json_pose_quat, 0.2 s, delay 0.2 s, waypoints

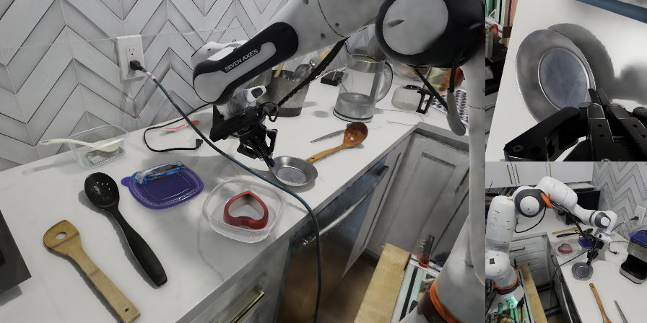R 488 -125 33, -56 -20 -81, 76 27 -59, 3. Camera 152 509 476, 47 -70 -53, -80 -59 6
{"arm": {"position": [0.488, -0.125, 0.033], "rotation": [0.180, -0.546, -0.777, 0.254], "gripper": 0.003}}

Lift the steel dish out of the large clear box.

{"arm": {"position": [0.487, -0.125, 0.033], "rotation": [0.178, -0.549, -0.776, 0.253], "gripper": 0.002}}
